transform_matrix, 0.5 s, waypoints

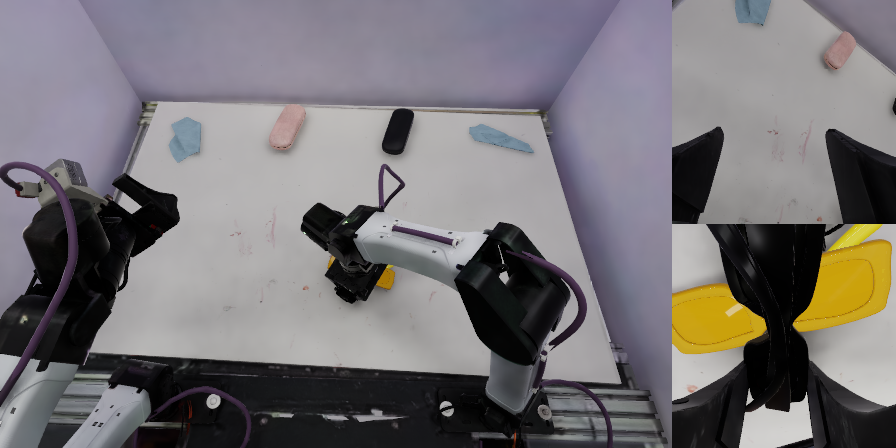R 227 -40 24, 18 -13 -97, -53 -85 2, 45. L 267 307 250, 92 20 -35, 34 -83 44, 85. Camera -46 -12 778, 49 1 -87, 3 -100 0
right matrix: 0.830 -0.528 0.181 0.227 -0.512 -0.849 -0.131 -0.040 0.223 0.016 -0.975 0.024; gripper: 0.045
left matrix: 0.203 0.342 0.917 0.267 0.519 -0.832 0.195 0.307 0.830 0.437 -0.347 0.250; gripper: 0.085

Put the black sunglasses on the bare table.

right matrix: 0.830 -0.528 0.180 0.229 -0.512 -0.849 -0.131 -0.039 0.222 0.017 -0.975 0.079; gripper: 0.000
